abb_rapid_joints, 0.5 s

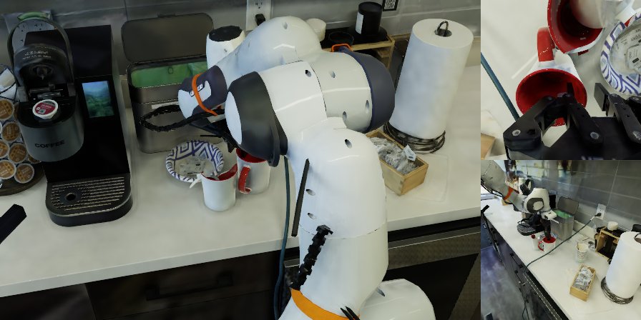R joints 15 19 -9 -112 -5 138 50, 636 60 101, 11 -9 -99, 64 77 0, 35. Camera -376 210 974, 74 -11 -66, -15 -99 0
MoveAbsJ [15.3,19.4,-8.8,-112.4,-5.3,137.7,49.6], vmax, fine, tool0;
g_MoveTo 35.4;

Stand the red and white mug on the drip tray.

MoveAbsJ [15.7,19.3,-9.3,-113.2,-7.3,139.6,52.0], vmax, fine, tool0;
g_MoveTo 0.0;
